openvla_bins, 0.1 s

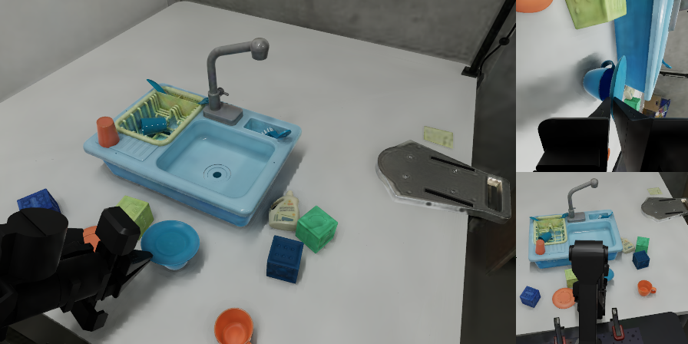R -182 139 540, 54 -3 84, 42 -85 -31, 1. Camera 569, 2 -68 -73

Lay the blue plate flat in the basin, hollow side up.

134 114 125 128 128 128 0
